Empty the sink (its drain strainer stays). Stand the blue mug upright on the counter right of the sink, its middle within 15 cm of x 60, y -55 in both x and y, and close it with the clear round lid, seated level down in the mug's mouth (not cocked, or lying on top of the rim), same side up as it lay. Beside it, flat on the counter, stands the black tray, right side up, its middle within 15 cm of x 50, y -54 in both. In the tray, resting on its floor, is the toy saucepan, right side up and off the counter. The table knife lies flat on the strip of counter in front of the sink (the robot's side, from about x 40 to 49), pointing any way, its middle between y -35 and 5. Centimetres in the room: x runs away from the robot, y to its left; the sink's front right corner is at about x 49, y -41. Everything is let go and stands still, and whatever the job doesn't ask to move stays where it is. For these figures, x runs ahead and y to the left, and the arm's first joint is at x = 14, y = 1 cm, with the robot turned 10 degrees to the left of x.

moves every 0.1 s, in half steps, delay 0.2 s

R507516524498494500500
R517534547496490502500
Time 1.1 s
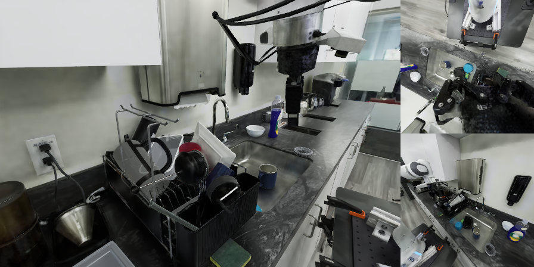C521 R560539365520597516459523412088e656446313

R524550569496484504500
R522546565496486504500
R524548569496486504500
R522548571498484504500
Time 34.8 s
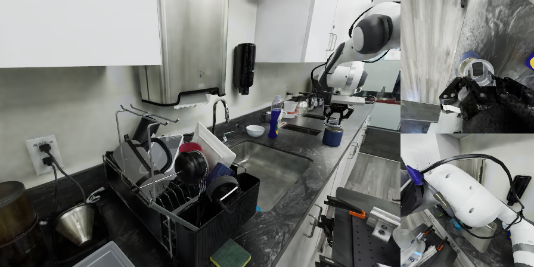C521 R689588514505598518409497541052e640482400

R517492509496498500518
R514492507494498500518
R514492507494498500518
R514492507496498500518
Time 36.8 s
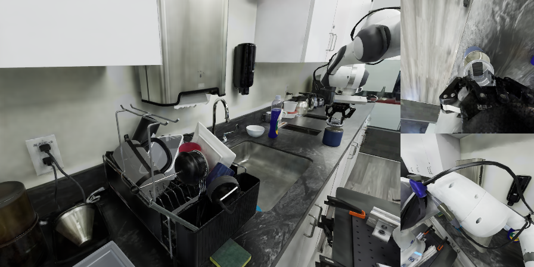C521 R695588517505599516408498540052e644487403

R498498498500500500518
R498498498500500500518
R498498498500500500518
R498498498500500500518
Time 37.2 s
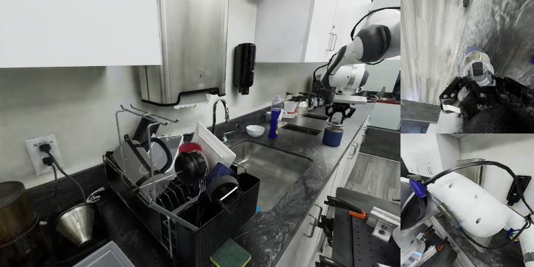C521 R695588517505599516409498540052e644487403

R498500496500500500518
R498500496500500500518
R498500496500500500518
R500500496500500500518
R500500498500500500518
R500500500500500500518
R500500500500500500518
R500500500500500500518
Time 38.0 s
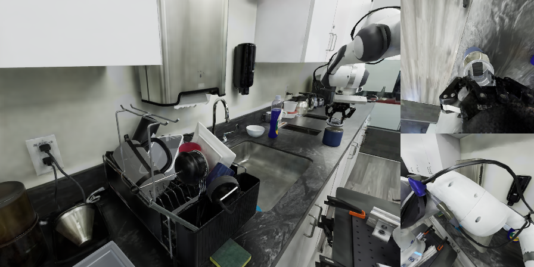C521 R694588516505599516409498540052e644486402

R502508500500500500518
R504516500500500500518
R504524500500500500518
R506528502500500500518
R504526502502500498518
R502522500502498498518
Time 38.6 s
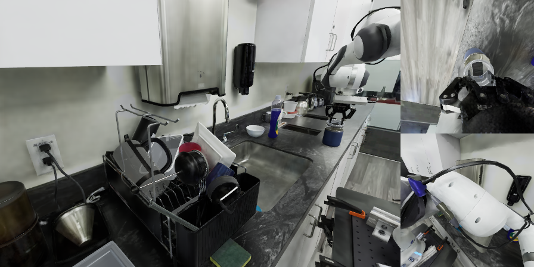C521 R694588515505599515409498541052e644486402

R500518500504498498518
R498514498504498498518
R498508494504498498518
R498504492504498500518
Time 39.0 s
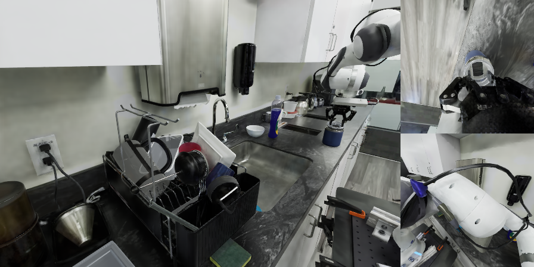C521 R694591514505599514409498541052e643486402

R498502492502498500518
R500502494500498502518
R500504498494498502518
R502508502488498505518
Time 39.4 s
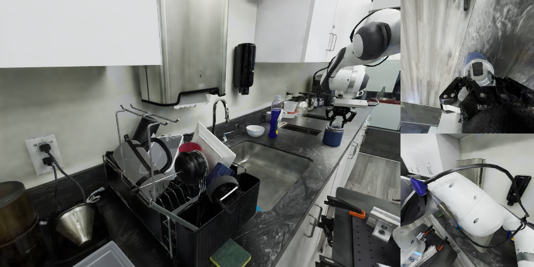C521 R694592512505599514409499542052e643485402

R502510506482498505518
R507510514480498507518
R511516521482498505518
R513524525484500505518
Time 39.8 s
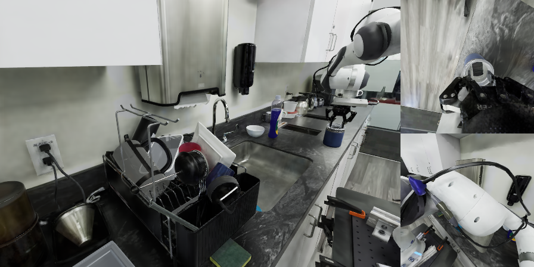C521 R692592510503600509409499541052e643485402

R514532527490500503518
R512536527494500500518
R507536526498500500518
R505528522500500500518
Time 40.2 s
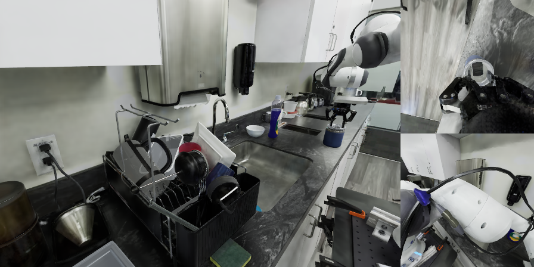C521 R693593510500600500409500541052e646491404

R505520520500498502518
R505514518500498502518
R505512518502500502518
R505512518502500502518
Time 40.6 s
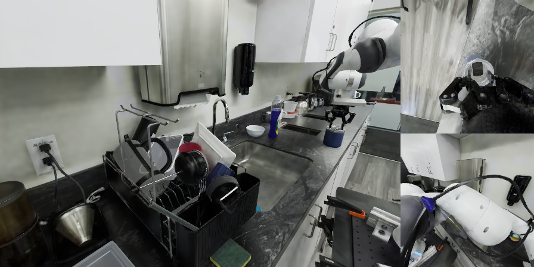C521 R693595510501600499409501541052e646494406

R505512518502500502518
R505510518502500502518
R503508516502500500518
R501506512500498500518
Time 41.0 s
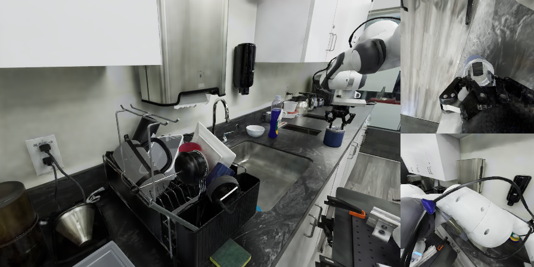C521 R693596511500600499409501541052e647495406

R498506508500498500518
R496506506500500500518
R496506504500500500518
R496506502500500500518
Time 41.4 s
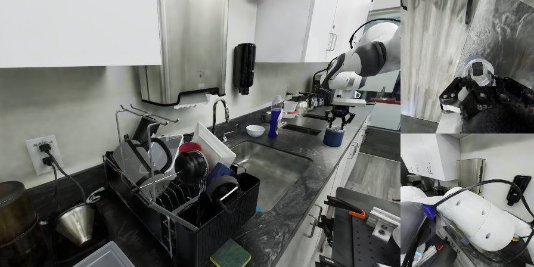C521 R694596512500600499409500541052e648497406

R498506500500500500518
R498506498500500500518
R498506498500500500518
R498502498500500500518
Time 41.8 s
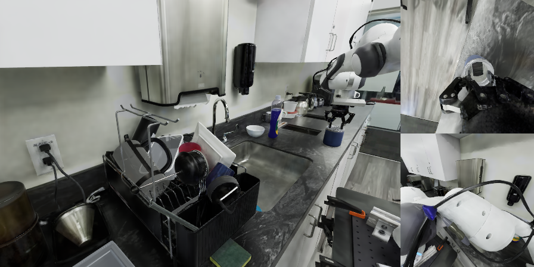C521 R694596513500600500409500541052e649498407

R498498498500500500518
R498498498500500500485
R498498498500500500485
R498498498500500500485
hold
R498498498500500500487
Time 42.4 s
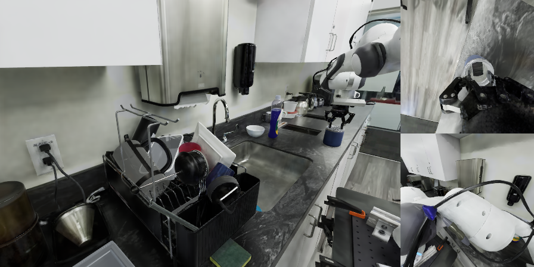C521 R694596513500600500409500541051e649498407

R500494498
R500494498
R500494498
R500496498
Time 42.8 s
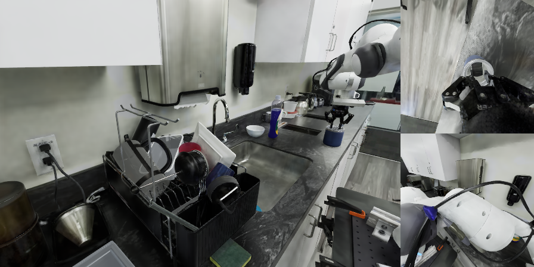C521 R694596513500600499409500541037e648498407

R500496498
R500496498
R500496498
R500496498
R500496498
R500496498
R500496498
R500496498
R500496498
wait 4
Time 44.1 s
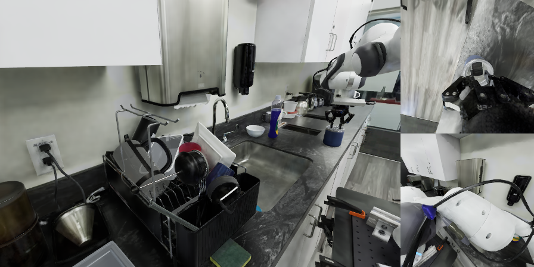C521 R694595513500600500409500541037e648497406

hold
R498472500
R500442500
R481430489
R462430472
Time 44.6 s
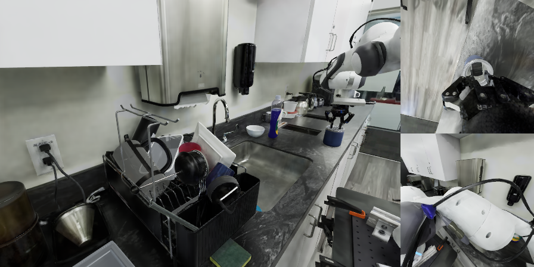C521 R694595513500600499409500541037e648497406

R439454451
R424476438
R418494432498500502500
R441500445
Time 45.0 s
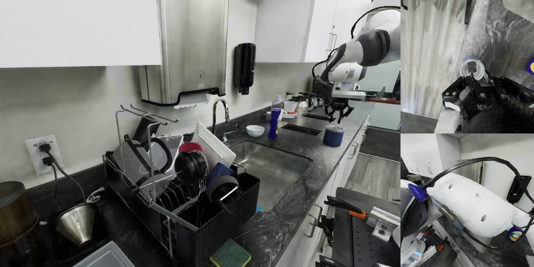C521 R689585511500600501408500540037e645488403

R445502443500500500507
R445498443500500500507
R439498441502502500505
R453494455
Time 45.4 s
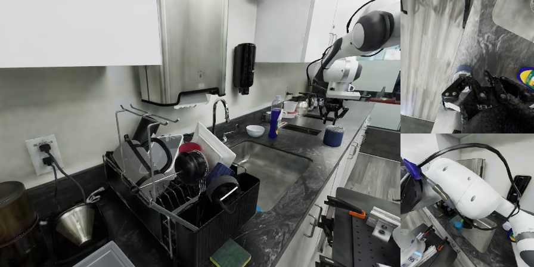C521 R677586504499600499408499539041e638479398

R449492453
R447492451
R439494447502502500500
R456492460
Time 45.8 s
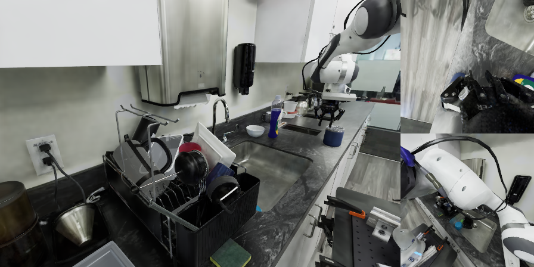C521 R668586498498600499408499538044e634473394

R454492461504502500506
R452490461504502500506
R441492455504502498505
R456490466
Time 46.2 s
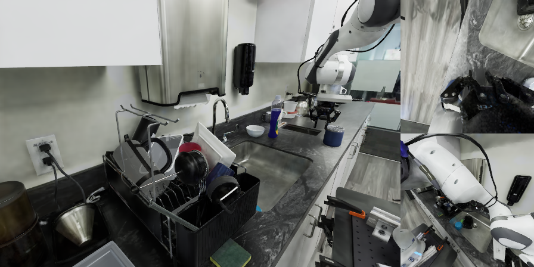C521 R657587490497600499407498538047e630466388

R452492467
R450494465504502500500
R444496461
R460494472
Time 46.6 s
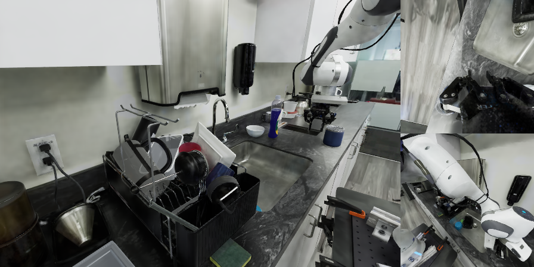C521 R647588483498600499407498537050e627462383

R456498472506502500505
R450500473506502500505
R440504467
R457500480
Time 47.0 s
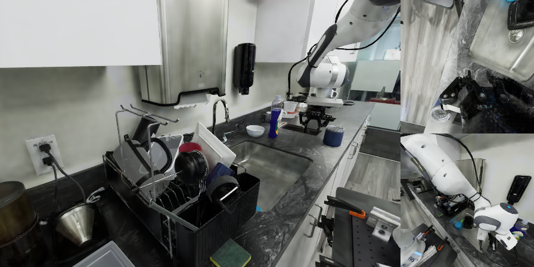C521 R638589476497600499407498536053e625458378

R453504481
R451508481504504502500
R443514477504504502500
R435520476504504502500
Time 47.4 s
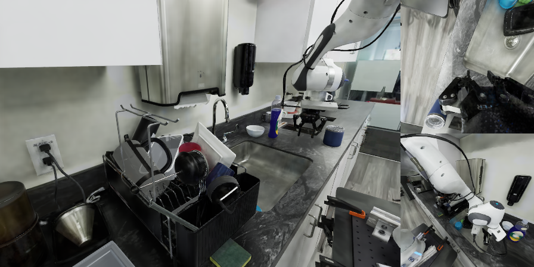C521 R628591470497600499407498535055e623456375

R431524476506504502500
R431526476506504502500
R453516491504506502500
R454518493504506502500
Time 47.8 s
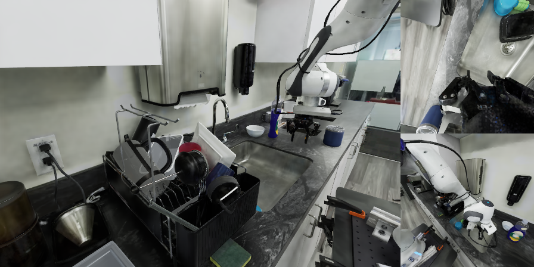C521 R617596463497600499406498534055e621455373

R452522495504506504500
R439532491504506504500
R454528499504506504500
R450534501504506502500
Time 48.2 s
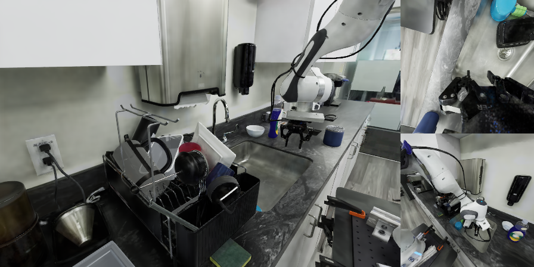C521 R609600457497600499406498534055e618456372

R448542501504508502500
R440550497504508502500
R452544505504508502500
R450546505504506502500
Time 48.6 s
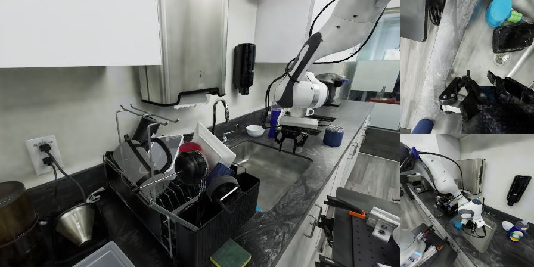C521 R600604452497600499406497533055e615456372

R446548505504506502500
R442552501504506502500
R450544507504508502500
R456542508504508502500
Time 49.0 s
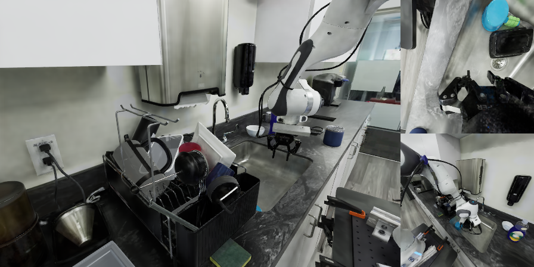C521 R591610448496600500405497533055e611459373

R463538512502508502500
R467534514502508502500
R469530518502508502500
R471526522504508502500
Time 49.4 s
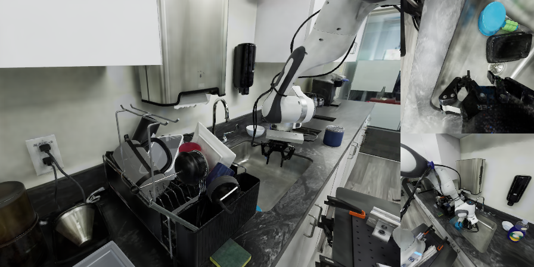C521 R585616444496600500405497532055e607461374

R475524525504508502500
R477522527504508504500
R479522527502508504500
R479522527502508502500
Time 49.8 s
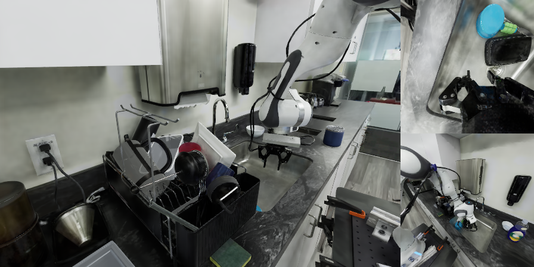C521 R581618442496600500405497532055e605463375

R479522527502506502500
R482518531502508502500
R486516533502508502500
R488512537502508502500
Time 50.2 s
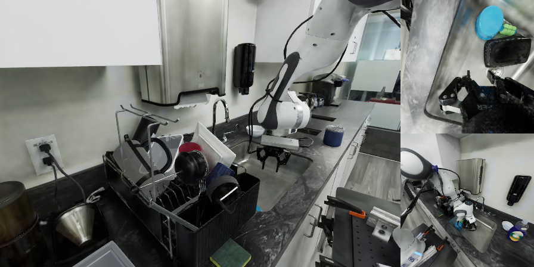C521 R579620440496600500405496532055e603463375

R490512537504508504500
R492510537504508504500
R492512535502508502500
R494512530
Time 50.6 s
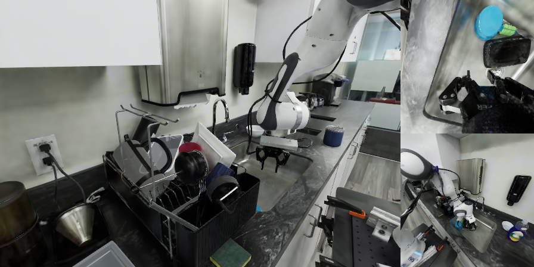C521 R579620440496600500405496532055e603464375

R497510524
R501506514
R504500506
R504496500
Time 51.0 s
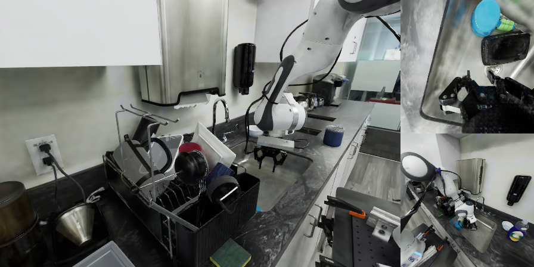C521 R577622444495600502407495535055e602466377

R502494496
R502494494
R502494494
R502494494
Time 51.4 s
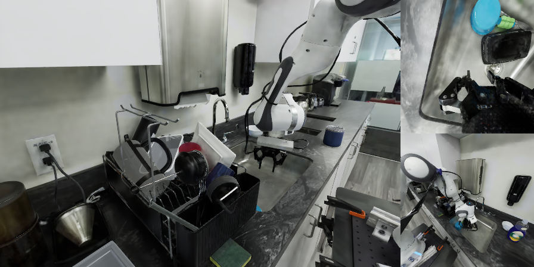C521 R578622445496600502407495536055e601467378

R500494494
R500494494
R500494494
R500494496
R500496496
R502498496
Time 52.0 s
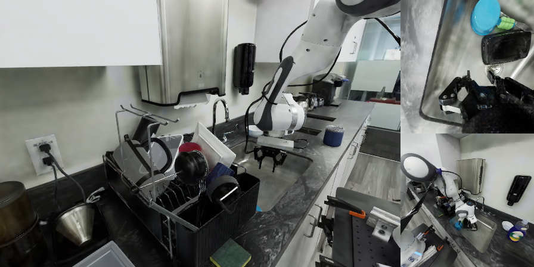C521 R578622445495600501407495536055e602467378

R502500496
R502500496
hold
hold
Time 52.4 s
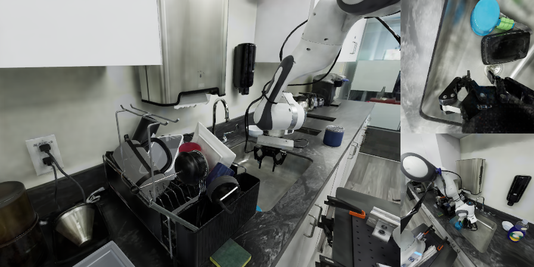C521 R577622445495600501407495536055e602466377

hold
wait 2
R495524484502496500500
R490548465502494500500
R488554463502492502500
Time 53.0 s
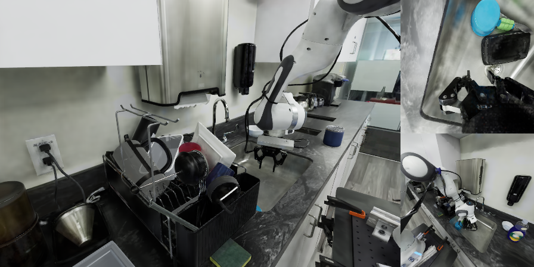C521 R577622444495600501407495536055e602466377

R482572457502492502500
R482582459502490502500
R486574469504492502500
R485580475504492502500
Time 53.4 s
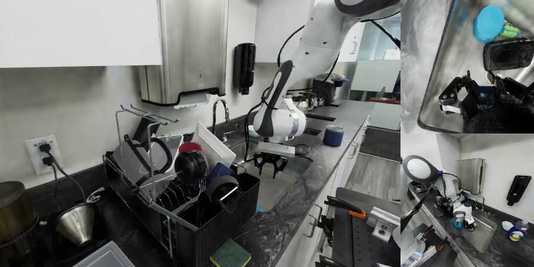C521 R576627437496600500406496533055e600468378

R485582481504494502500
R487566491504496504500
R486568501
R484566509
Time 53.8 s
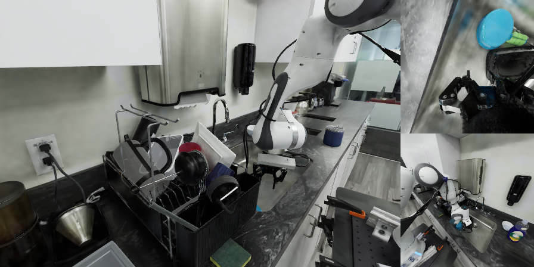C521 R574635431497600500404497529055e597473381

R483562515
R481560517
R479556517
R479552517
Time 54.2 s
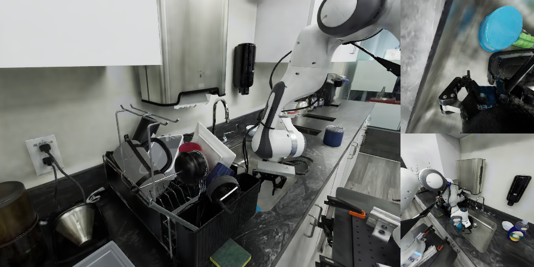C521 R574642429497600500404497529055e596478385

R481546515
R483540515
R481532515
R477526515
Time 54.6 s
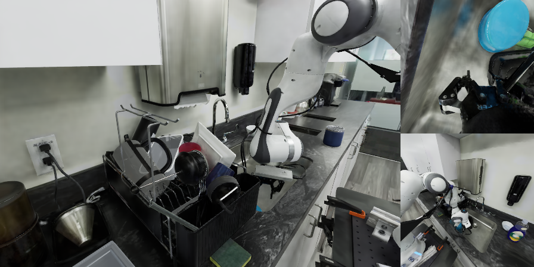C521 R573647430497600500404497528055e595482387

R473524516
R473522514
R479522511
R482522507
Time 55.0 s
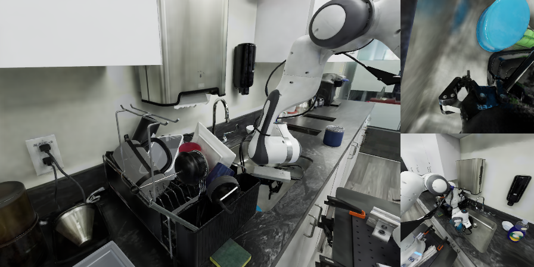C521 R571649431496600501404496528055e594484388

R486522505
R488520505
R488520505
R488518505
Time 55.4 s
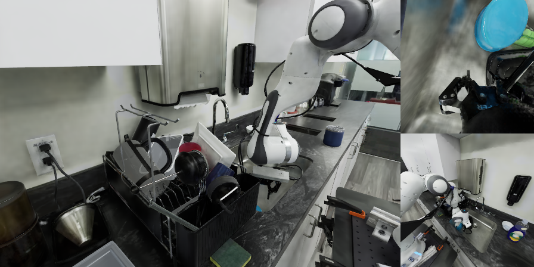C521 R570649431496600501404496528055e593485388

R492514506
R496508506
R500502504
hold
